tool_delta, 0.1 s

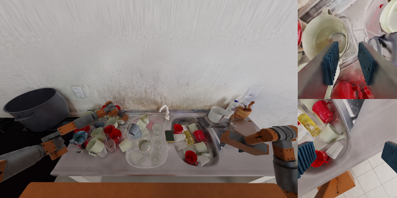R 489 615 292, 17 94 30, 86 0 -50, 87. L -242 707 597, 7 92 38, 83 16 -54, 25. Base. Camera 925, -1 63 77, 100 1 0

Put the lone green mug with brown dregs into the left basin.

R500500500500500500501 L501500512500499501501
